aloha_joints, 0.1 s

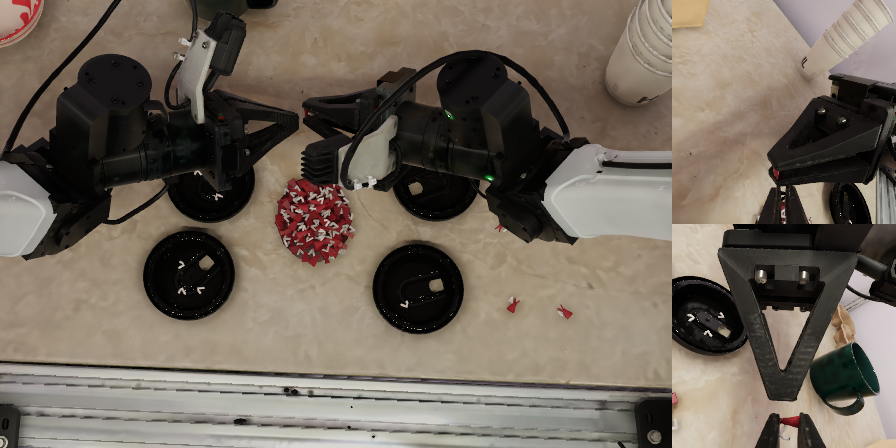R joints 46 114 51 42 -22 -57, 305 10 83, 33 88 -34, 71 1 70, 13. L joints -41 105 41 41 28 -31, 293 42 91, 31 -89 -35, -62 -46 63, 5. Camera 1 6 860, 24 -2 -97, -1 -100 1
[-0.711, 1.839, 0.718, 0.720, 0.488, -0.532, 0.05, 0.804, 1.992, 0.884, 0.740, -0.382, -0.991, 0.14]

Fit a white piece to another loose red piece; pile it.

[-0.712, 1.841, 0.722, 0.725, 0.482, -0.532, 0.01, 0.804, 1.992, 0.884, 0.740, -0.381, -0.991, 0.11]
